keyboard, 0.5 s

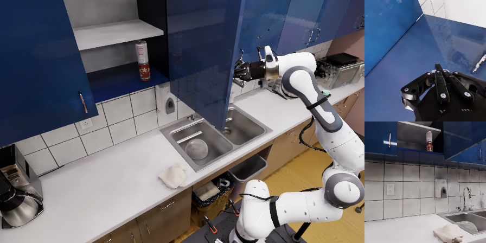R 186 420 852, -93 28 22, 4 68 -73, 0. Camera 1200, 0 62 78, 100 0 0

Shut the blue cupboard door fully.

> f1 s1 x1
